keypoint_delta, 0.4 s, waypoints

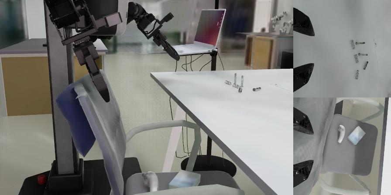R -118 220 876, 36 93 8, 26 -2 -96, 60. L 165 200 1622, 69 72 -10, -15 0 -99, 63. Camera 333, 0 24 97, 100 0 0

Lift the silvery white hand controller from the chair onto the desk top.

R590562517448509498508502541 L500500500499500495500500504
